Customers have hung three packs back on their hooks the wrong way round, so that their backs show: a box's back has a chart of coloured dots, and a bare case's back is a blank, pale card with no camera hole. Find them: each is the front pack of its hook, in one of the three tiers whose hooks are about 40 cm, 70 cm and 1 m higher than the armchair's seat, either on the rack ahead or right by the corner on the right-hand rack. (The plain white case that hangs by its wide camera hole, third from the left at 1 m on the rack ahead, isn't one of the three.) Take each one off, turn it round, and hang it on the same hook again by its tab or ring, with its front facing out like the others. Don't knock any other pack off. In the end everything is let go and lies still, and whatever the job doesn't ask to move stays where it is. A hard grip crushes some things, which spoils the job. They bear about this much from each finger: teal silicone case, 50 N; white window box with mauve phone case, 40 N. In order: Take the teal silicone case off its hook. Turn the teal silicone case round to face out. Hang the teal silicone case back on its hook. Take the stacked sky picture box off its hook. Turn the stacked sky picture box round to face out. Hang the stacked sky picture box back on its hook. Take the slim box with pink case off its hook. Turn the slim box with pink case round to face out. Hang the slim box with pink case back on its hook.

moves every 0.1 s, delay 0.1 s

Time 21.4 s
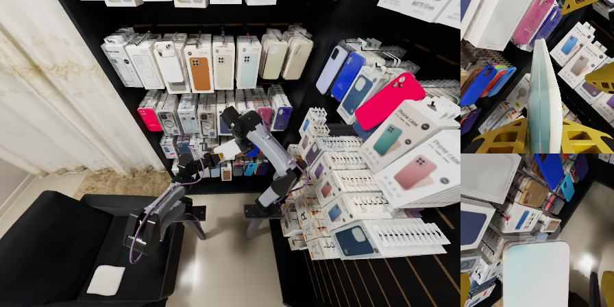C554 R516647377511585552552539424092 L492661367584497554543443430014

L500499500577496551500
L500500500578496551500
L500499499578496551500
L501500500578496551500
L501500500577496551500
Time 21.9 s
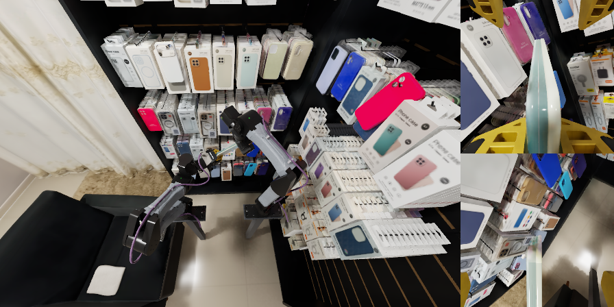C554 R516648377510586550551539423092 L492661367584497554549546426014

L501500500577496551500
R498501502 L500499499574496548500
R497503503501500501500 L500500499571496546500
R495506503 L500501499560497539500
R494509503 L501501500550497533500
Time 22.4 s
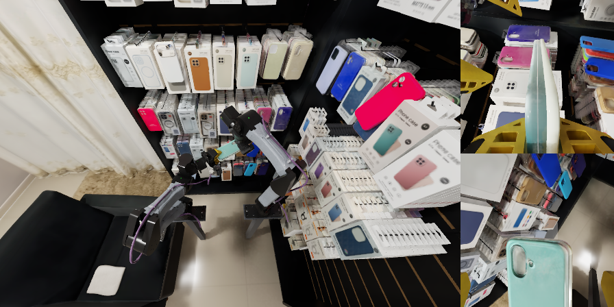C554 R516648377510586550551539423092 L492661367584497554505600499014

R495511502 L501501500534498523500
R494511502500499500500 L500501499523499515500
R494507503 L500500499513499508500
R494505503 L500501499507500504500
R495505503 L500502500503500502500
